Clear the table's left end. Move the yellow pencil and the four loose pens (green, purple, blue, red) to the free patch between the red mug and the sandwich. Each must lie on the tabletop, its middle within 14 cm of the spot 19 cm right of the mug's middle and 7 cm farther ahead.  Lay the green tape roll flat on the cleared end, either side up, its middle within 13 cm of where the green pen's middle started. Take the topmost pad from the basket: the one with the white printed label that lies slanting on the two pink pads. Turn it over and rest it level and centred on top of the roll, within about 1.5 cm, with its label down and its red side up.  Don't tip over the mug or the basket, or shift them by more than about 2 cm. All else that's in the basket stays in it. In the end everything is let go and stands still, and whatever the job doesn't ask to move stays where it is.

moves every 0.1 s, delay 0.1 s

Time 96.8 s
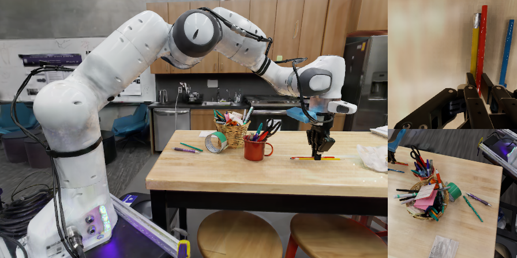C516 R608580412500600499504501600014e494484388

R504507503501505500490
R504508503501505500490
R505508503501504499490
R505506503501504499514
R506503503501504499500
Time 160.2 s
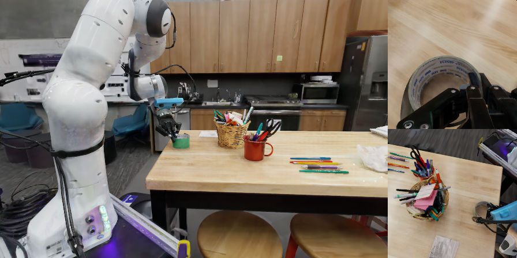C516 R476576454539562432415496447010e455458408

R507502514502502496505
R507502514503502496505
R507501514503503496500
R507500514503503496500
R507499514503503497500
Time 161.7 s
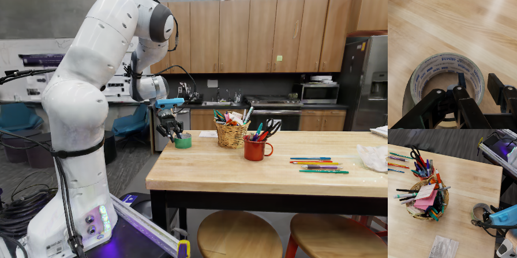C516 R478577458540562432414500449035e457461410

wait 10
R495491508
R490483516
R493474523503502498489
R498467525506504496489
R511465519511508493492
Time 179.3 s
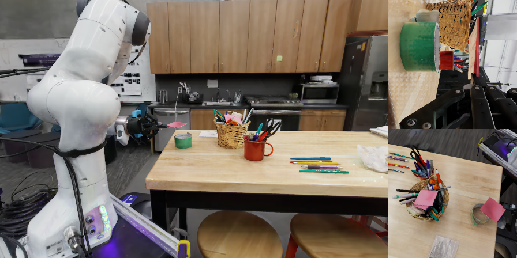C516 R467559461600500490500400500002e437460418

R499507506
R499505504
R499503502
R500502502
R500502501
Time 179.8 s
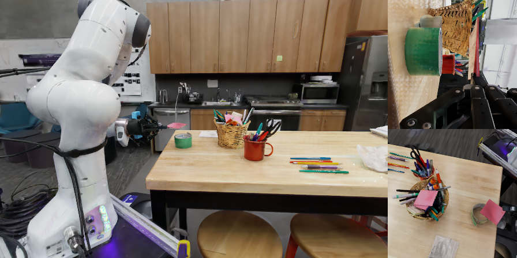C516 R467560462600499493499400501002e437461419

hold
hold
hold
hold
hold
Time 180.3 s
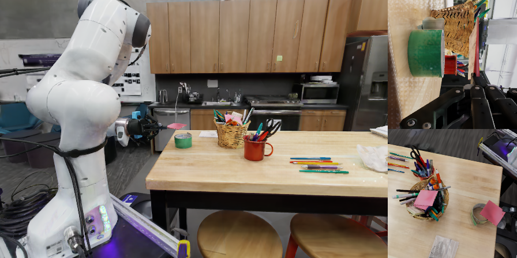C516 R467561463600501493501400500002e437461419

hold
R505509497
R508517496
R508518496
R508520496
R507519498
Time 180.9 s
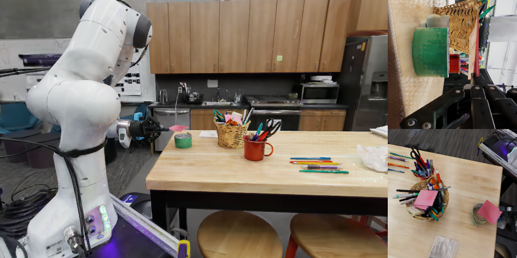C516 R469564462600501491501400499002e438462420

R507518500
R506516500
R503512501
R503509502
R504508503
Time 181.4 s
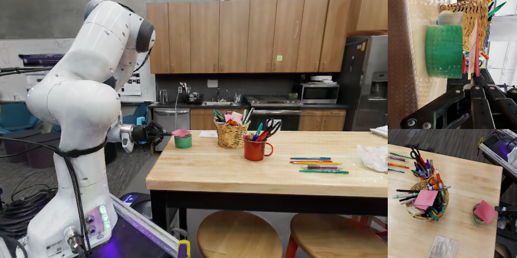C516 R472569460600501491501400499002e440465422

R504507503
R505507502
R506507502
R504506502499499499514
R503506502499499499505
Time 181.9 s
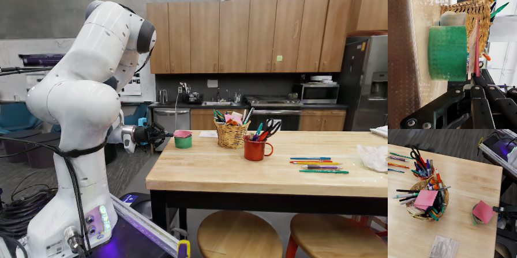C516 R474570461600501491501400499003e440466422

R501505502
R500505502499498500495
R499504502
R499504502
R499503501
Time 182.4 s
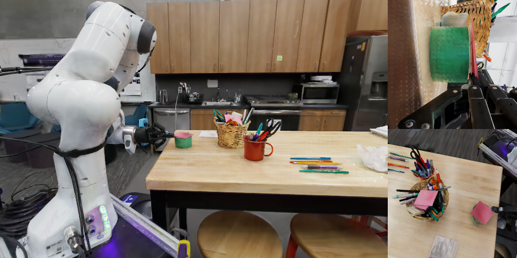C516 R474570461600500492500400499007e441466423

R499503500
hold
hold
hold
R500497500501500499512
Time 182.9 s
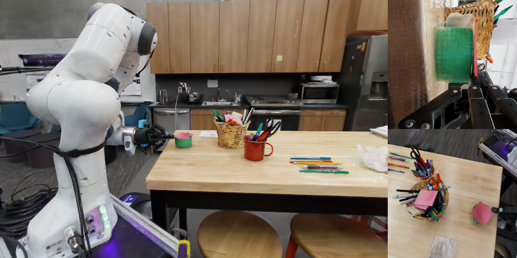C516 R474572461600501493501400500007e441467423

R500497500501500499512
R500497500501501499508
R500497500
R500497500
R500497500
R500498500
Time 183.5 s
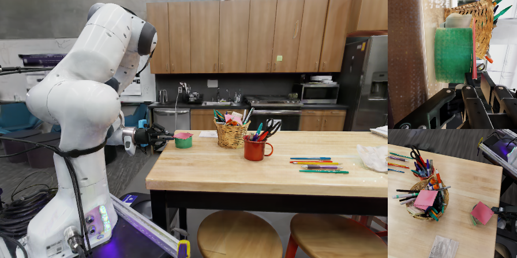C516 R474572461600501493501400500018e441467423

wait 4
R499501498
R499501498
R499501498
R499501498
hold
R489501500
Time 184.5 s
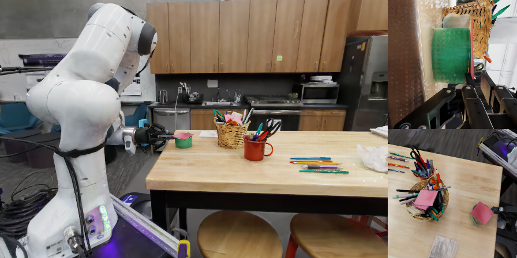C516 R474571461600500493500400499018e441467423

R478500501
R471494502500499500540
R467487504500499500540
R472477504500499500539
R479469503500500500530
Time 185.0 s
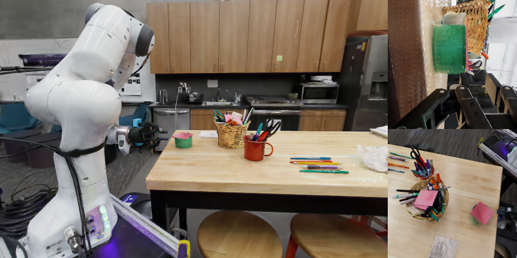C516 R466570461600500493500400500034e438467424

R486463503500500500522
R491458503499500500513
R495466503498499500505
R499475502
R502484500
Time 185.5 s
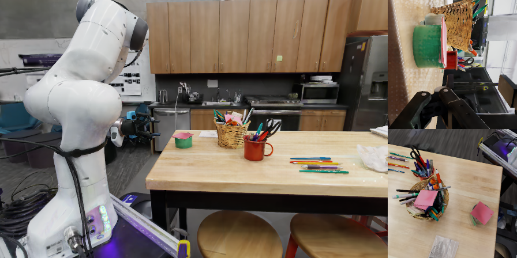C516 R460561462600500491500400498060e435463421

R504491499497498500500
R504493498497498500500
R504494499
R503495500
R502498501
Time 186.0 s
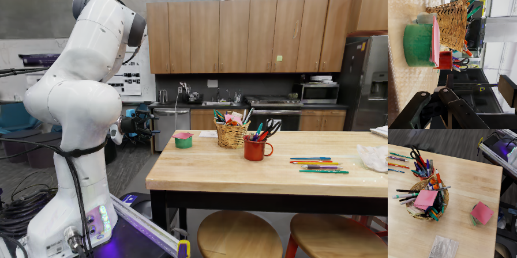C516 R460558462600499492499400500060e434460419

R502501502
R501502502
R501503501
R500503501
R500502501
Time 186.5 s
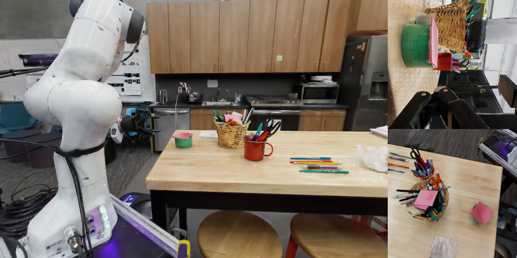C516 R461557462600500493500400500060e433459417

R499502501
R499501501
R499501501
R499501501
R499501501
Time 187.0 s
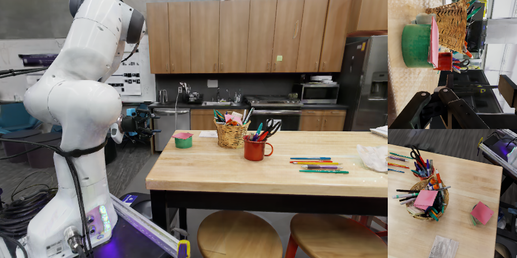C516 R461557462600500493500400500060e433459417

R499501501
R499501501
hold
hold
hold
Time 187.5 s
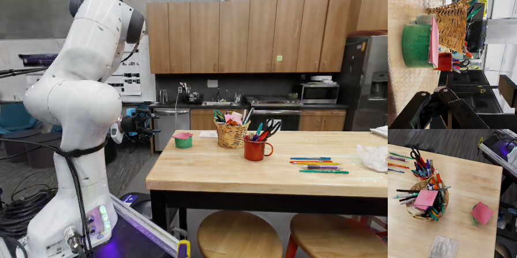C516 R461557462600500493500400500060e433459417

hold
hold
hold
hold
hold
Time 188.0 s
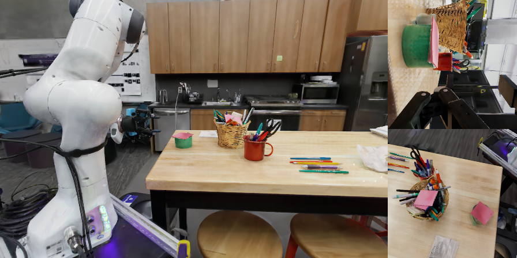C516 R461557462600500493500400500060e433459417

done
